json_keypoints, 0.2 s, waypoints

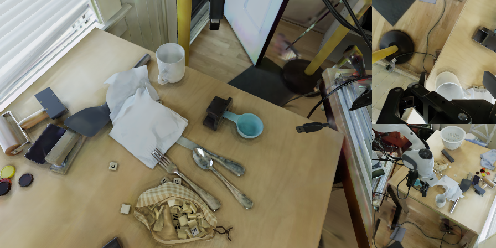R 483 -248 214, -5 -3 -100, -1 100 -3, 89. Camera 518 204 535, 3 -45 -89, -100 -7 0
{"arm": {"points": [488.7, -243.5, 334.3, 483.6, -301.9, 216.3, 482.7, -193.4, 212.6]}}

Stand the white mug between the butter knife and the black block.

{"arm": {"points": [538.1, -258.1, 309.3, 534.9, -314.4, 190.2, 534.0, -205.8, 188.5]}}
